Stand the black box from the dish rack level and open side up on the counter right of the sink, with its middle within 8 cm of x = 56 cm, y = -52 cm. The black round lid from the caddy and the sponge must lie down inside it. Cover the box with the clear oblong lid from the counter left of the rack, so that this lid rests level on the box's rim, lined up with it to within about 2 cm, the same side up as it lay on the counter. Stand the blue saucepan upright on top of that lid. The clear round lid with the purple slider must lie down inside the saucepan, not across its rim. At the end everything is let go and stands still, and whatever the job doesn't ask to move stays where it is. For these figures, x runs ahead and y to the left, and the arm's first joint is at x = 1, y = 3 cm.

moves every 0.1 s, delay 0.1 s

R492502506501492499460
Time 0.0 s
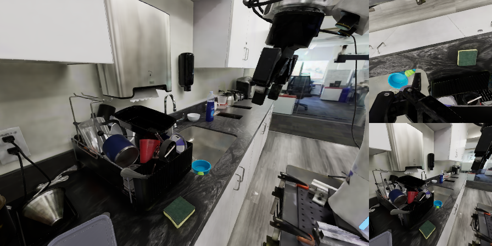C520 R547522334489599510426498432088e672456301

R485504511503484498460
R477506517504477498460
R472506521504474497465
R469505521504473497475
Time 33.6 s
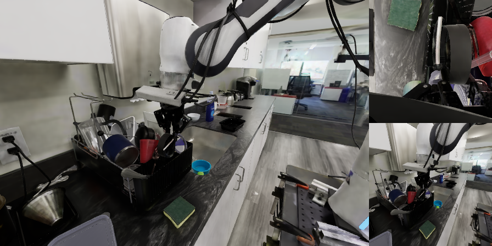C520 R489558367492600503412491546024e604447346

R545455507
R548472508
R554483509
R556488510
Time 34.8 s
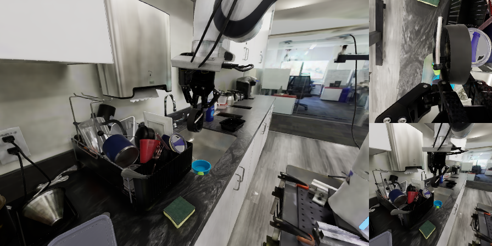C520 R513541373492600504411491546024e624441323

R522496501
R522496501
R521496500
R519496499
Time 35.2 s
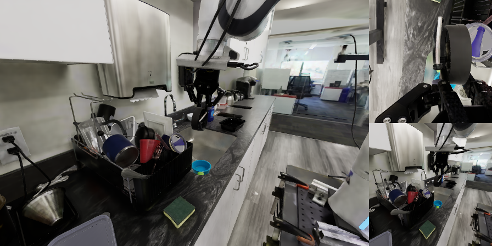C520 R517540374492600504411491546024e626441321

R516497498
R513497498
R512498497
R511498497
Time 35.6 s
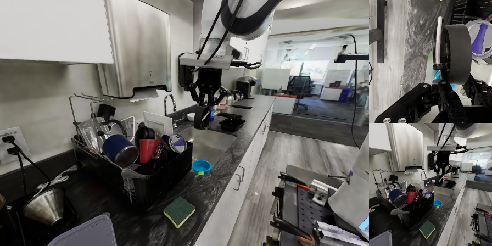C520 R518539375492600504411491546024e627441319

R509499498
R507499499
R504499499
hold
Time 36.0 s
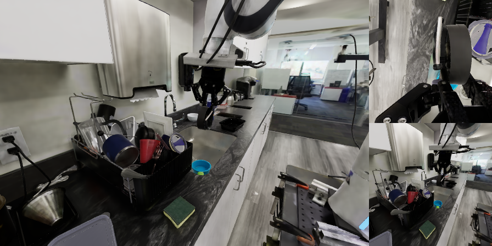C520 R521539374492600504411491545024e629441317

hold
R498501501
R498501501
R498501501
R498501501
R498501501
R498501501
R498501501
R498501501
R498500501
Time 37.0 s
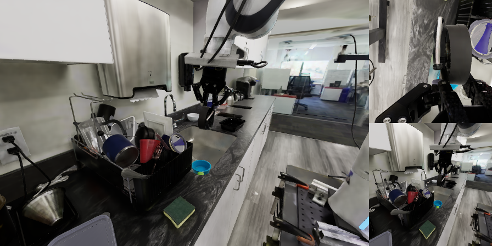C520 R521539374492600504411491545024e629441317

R498500501
R498499501
R497498501
R497498501
R497498505e497500504
R494497516501497500490e493499510
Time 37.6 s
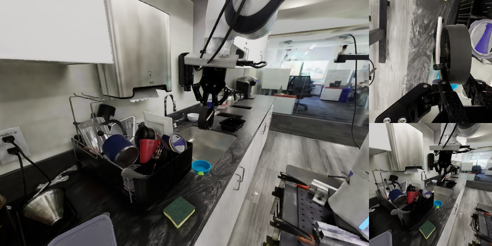C520 R521539374492600504411492545024e629441317

R491496535503492499490e487498521
R489495559505487499490e481498535
R487496584507483498490e474499550
R487500608509480497490e468502564
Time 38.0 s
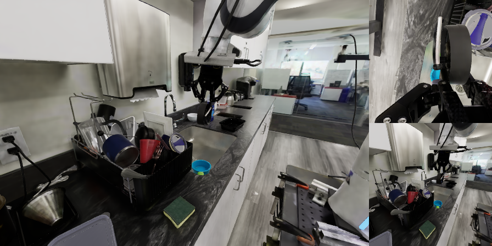C520 R520537384493600506408491538024e626441322

R491507629511477495490e464507575
R499516647512474492490e462514585
R498516607509481493490e470514565
R506523615510479491490e471520568
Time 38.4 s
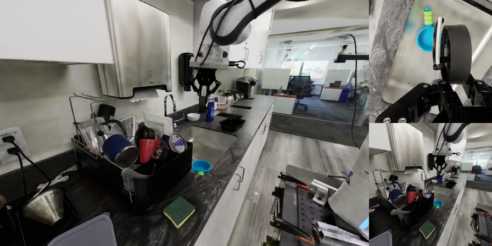C520 R523537421496599516402493517024e619442340

R519528628512476487490e474527572
R515519599510480490490e481523555
R531529617510479486490e482531563
R547537629511476481490e483540569
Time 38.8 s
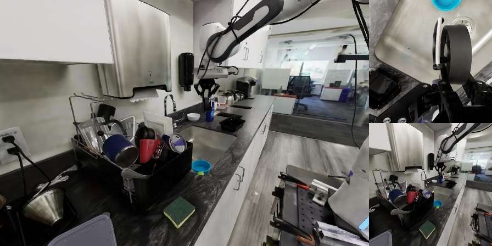C520 R532545455504597525400505498024e613448359

R536529600509480485490e486533553
R550538610508479481490e488542559
R563543613508476476490e490549560
R546531586507480481490e492539545
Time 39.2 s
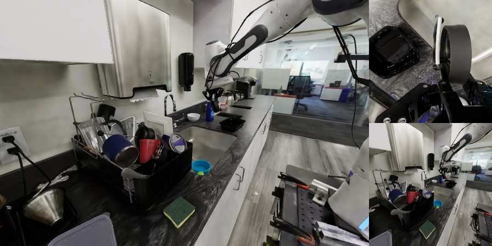C520 R551555488517593534405525480024e610458375

R557537589506479478490e495546547
R564539587504477474490e497551546
R574540588504475470490e499555546
R574541582502476470490e501557543
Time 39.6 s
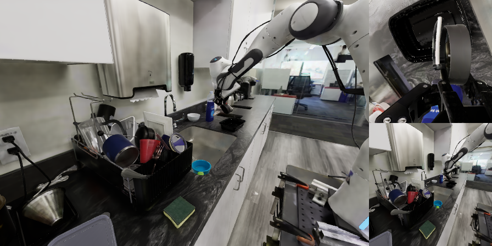C520 R575567513533585542420548464024e610470389

R563537569501478473490e502553537
R544528554500481478490e501545528
R521515538500485485490e499532518
R501504524501490492490e496520509
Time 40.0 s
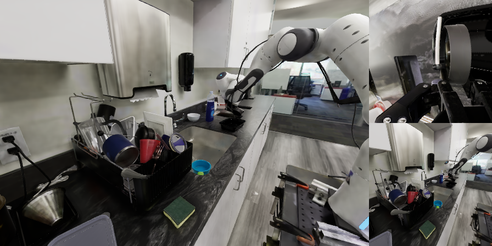C520 R599580531546575547443566451024e612483399

R489497515502493496490
R485493510503494498490
R486493507502495498490
R488495506502495499490
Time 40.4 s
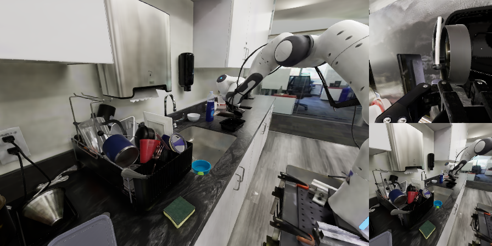C520 R601581534548573548448568448024e612487401

R489496505502496499490
R490498504502497499490
R493499503
R496500502
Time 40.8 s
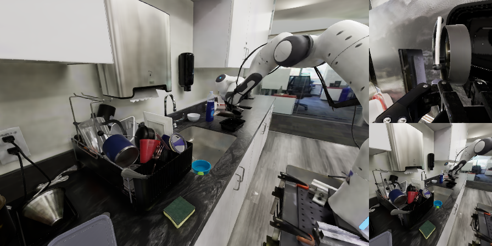C520 R599580535547572551451569447024e611487401

hold
hold
hold
hold
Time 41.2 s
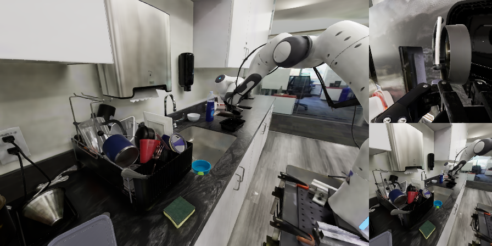C520 R598580536547572552451570447024e611488401

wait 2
R502515502
R503529504
R504539506
R504534506
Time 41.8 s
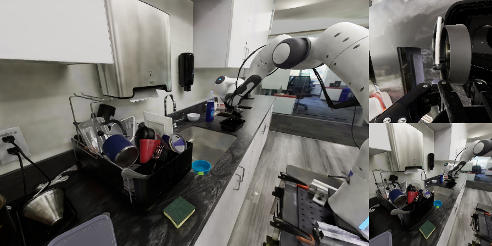C520 R598583536547572551451570447024e611489402

R503530506
R502523507
R501519506
R501517506
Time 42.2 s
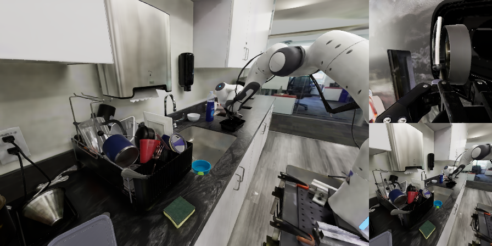C520 R599593537547572551452569447024e610496404

R502514505
R502511505
R501509504
R501509503
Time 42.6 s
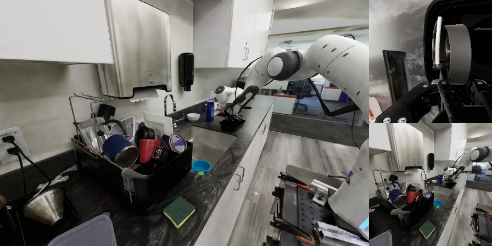C520 R600598537547572551452569447024e610499405

R501509503
R501510502
R501507502
R501505502
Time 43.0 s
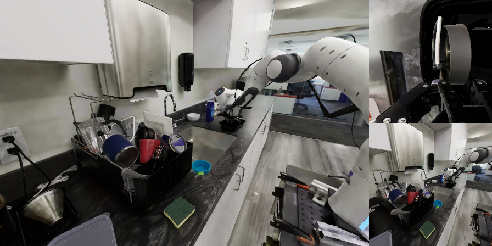C520 R600600538547572551452569447024e610501406

R501502502
R501500502
hold
hold
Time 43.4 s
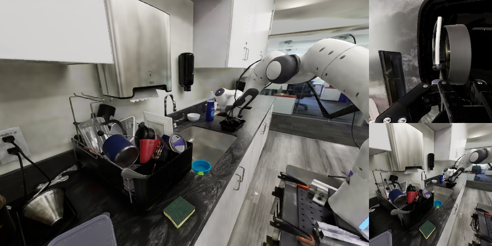C520 R599601538547572551452569447024e610502406

hold
hold
hold
hold
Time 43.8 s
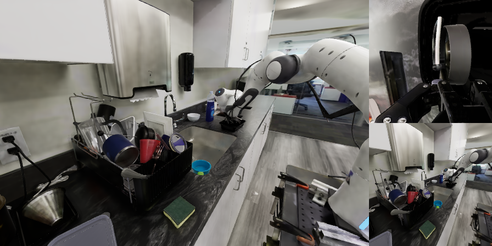C520 R600601538547572551451570448024e610502406

hold
hold
R500500500500500500520
R500500500500500500520
R500500500500500500520
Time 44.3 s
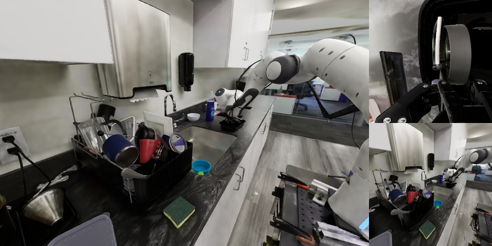C520 R600601538547572552451570448028e610502406

R500500499500500500512
hold
hold
hold
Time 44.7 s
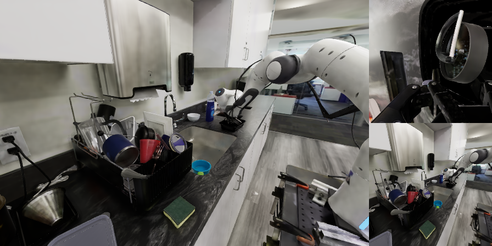C520 R600601538547572552451570448044e610502406

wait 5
R496495495
R492489491
R489483486
R487478482
R486470475
R487464468
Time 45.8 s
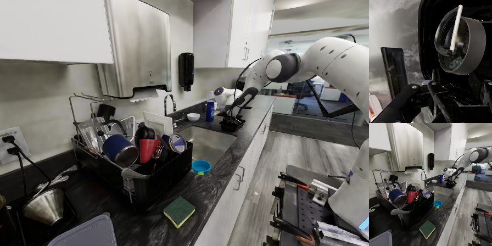C520 R596598538546571553451570448044e609500405

R490454458
R493446448
R496440441497501499500
R498437435497502498500
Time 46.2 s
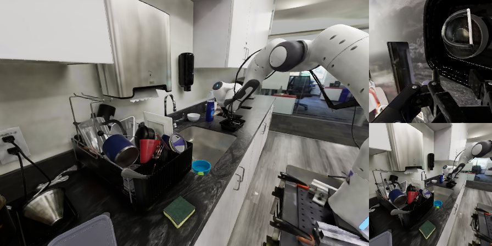C520 R591587532544571554451570449044e608489400

R502453445497502498500
R505470456497502498500
R508487468497502498500
R509497477497502498500
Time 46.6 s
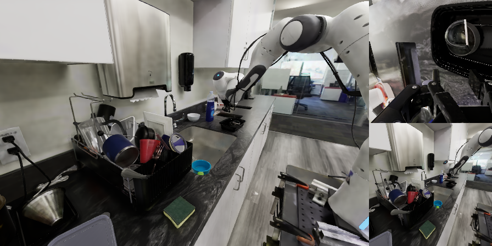C520 R589574522544571554450570448044e609475392

R507499483497502498500
R506497486498502498500
R504495489
R502494493
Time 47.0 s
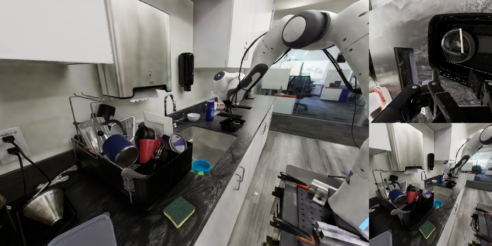C520 R591575518546572552451569448044e609472391

R501495496
R500498499
hold
R500502502
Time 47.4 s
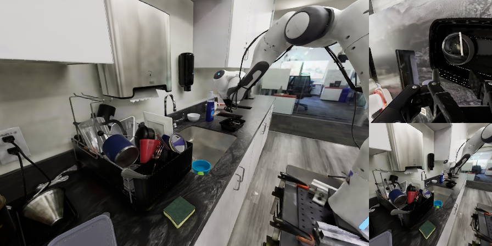C520 R591573516547572552451570448044e609471389

R500502502
R500502502
R499502502
R499502502
R499502502
R499502502
R499502502
R493501498499500501500e499500500
R478500485498500505500e497494493
R455498465497499510500e495485483
R430494439494500515500e493473470
R409488409492500520500e493460454
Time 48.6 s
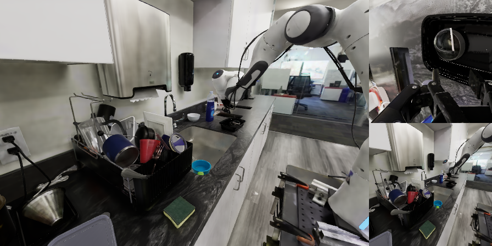C520 R584574513543575551448566446044e609469388

R431486423494500516500e496464459
R429482403493500518500e500458448
R428482381490500521500e507454439
R448487403491500517500e509463450
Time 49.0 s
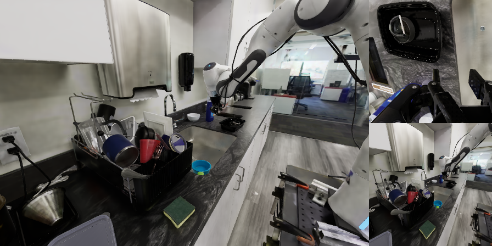C520 R557572489529584545438553442044e606462378

R445484381490501518500e513460439
R448483361488502519500e520459430
R464487389491502516500e519468443
R470485372490502516500e527467435
